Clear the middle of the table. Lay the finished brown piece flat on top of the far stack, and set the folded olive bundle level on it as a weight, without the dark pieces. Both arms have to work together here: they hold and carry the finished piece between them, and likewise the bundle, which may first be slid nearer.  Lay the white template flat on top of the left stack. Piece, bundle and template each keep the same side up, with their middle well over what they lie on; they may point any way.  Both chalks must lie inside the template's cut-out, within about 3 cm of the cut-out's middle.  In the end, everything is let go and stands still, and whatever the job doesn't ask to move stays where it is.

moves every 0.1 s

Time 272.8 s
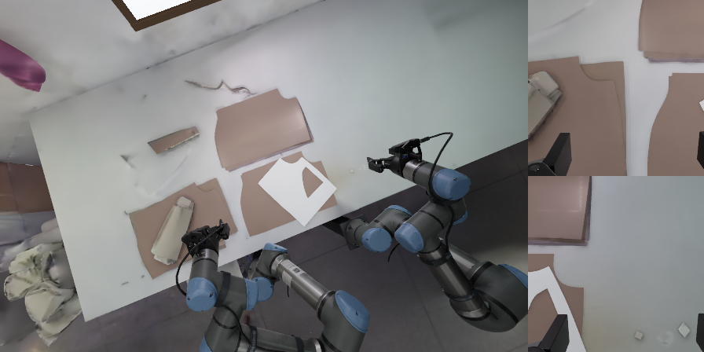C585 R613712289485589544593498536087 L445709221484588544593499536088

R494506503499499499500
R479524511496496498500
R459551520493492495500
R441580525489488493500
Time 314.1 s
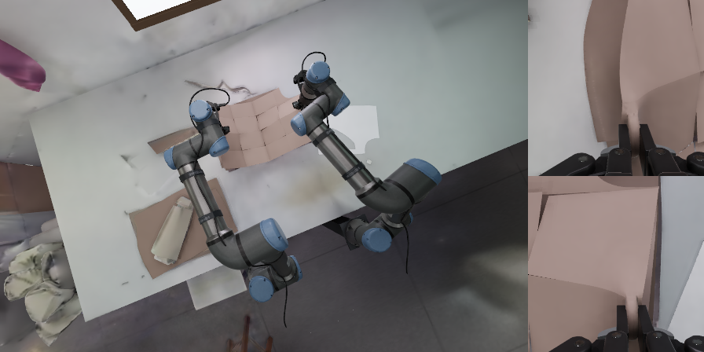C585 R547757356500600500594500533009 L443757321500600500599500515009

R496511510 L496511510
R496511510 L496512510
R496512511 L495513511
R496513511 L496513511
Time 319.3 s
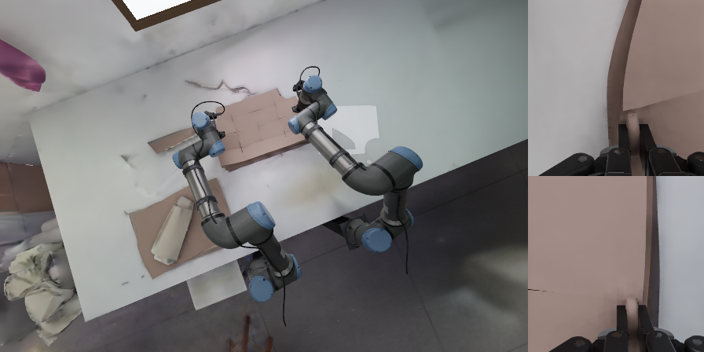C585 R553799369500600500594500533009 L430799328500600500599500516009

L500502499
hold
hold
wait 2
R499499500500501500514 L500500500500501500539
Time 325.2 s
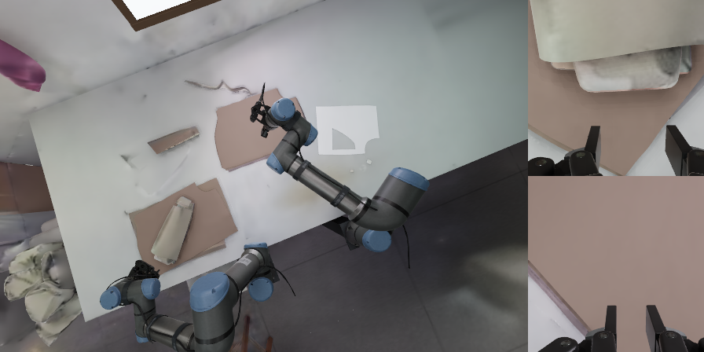C585 R497754330478597511534497594022 L352790151500600500589499454048

R416525474504475503500
R395532461506468504500
R380540447507462506500
R372547431508459507500
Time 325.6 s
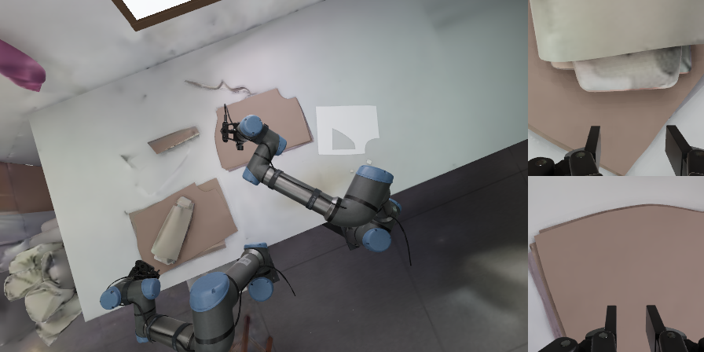C585 R459765316468594508495490599022 L352790151500600500589499454048

R417533451505473504500
R419536442506472504500
R413543427507468506500
R423539434506472505500
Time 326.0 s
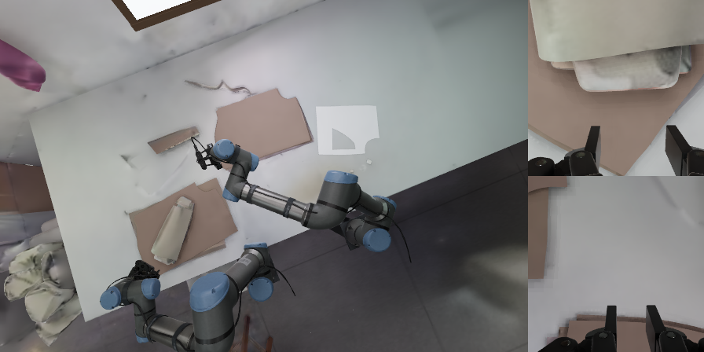C585 R426779293460592501458480589022 L352790151500600500589499454048

R433538431506474505500
R434541422507472506500
R419553396509464508500
R438547409507470507500
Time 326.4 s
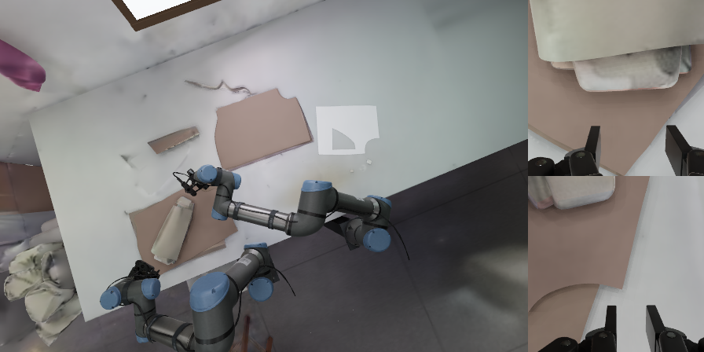C585 R401793264453588493431469566022 L352790151500600500589499454048

R457537428505478505500
R475524454503486503500
R490512479502494502500
R497506494
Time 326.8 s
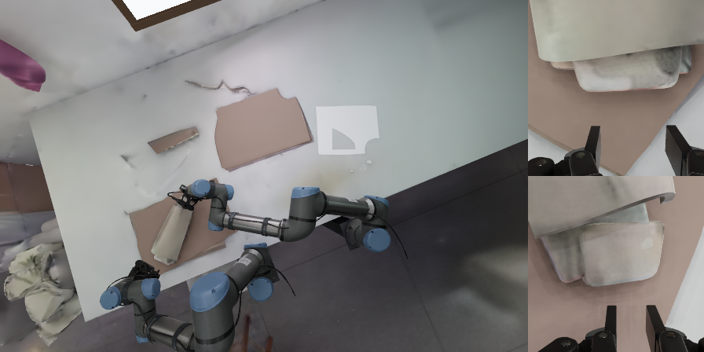C585 R392801249451587489423463552022 L352790151500600500589499454048

R500505498
R499500498
R500502498
R500502498
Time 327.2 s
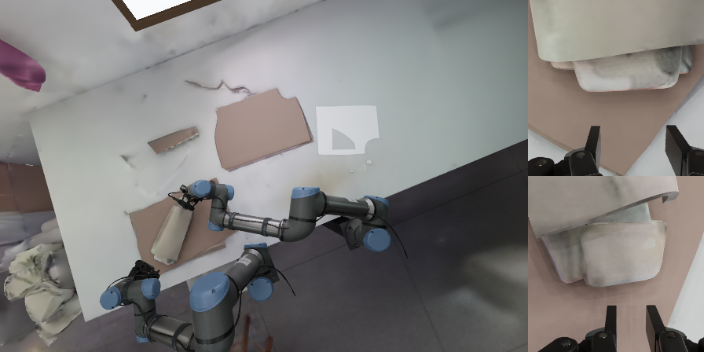C585 R392801248451586489423463552022 L352790151500600500589499454048

R500502499
hold
hold
R500502500500500499478 L500501500
R500503499500500499478 L500502500
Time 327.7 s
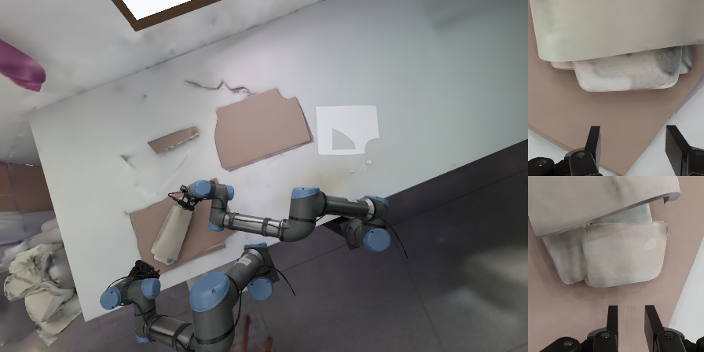C585 R392801248451587489423463552012 L352790151500600500589500454048

R500504499500500500480 L500503500
R500503499 L501504500
R500503499 L501504500
R499501499 L501504501
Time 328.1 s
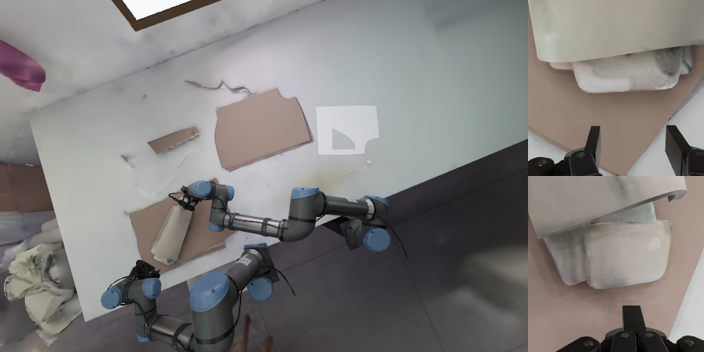C585 R391802248451587489423463552000 L352791151500600500589500454048

R499502499 L500504501
R500502500 L500504501
R500502500 L500504501
R500502500 L501504501
